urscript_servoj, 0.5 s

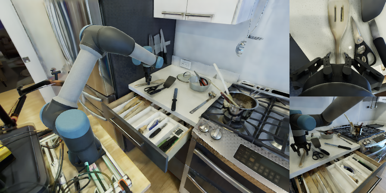R joints -168 -43 75 -122 -90 38, 701 285 23, 0 0 -100, -44 -90 0, 45. Camera -62 -504 641, 55 60 -58, 72 -69 -3
servoj([-2.9326, -0.7456, 1.3046, -2.1281, -1.5699, 0.6689])
rq_move(121)

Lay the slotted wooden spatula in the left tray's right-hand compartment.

servoj([-2.9338, -0.7382, 1.3078, -2.1407, -1.5703, 0.6678])
rq_move(120)
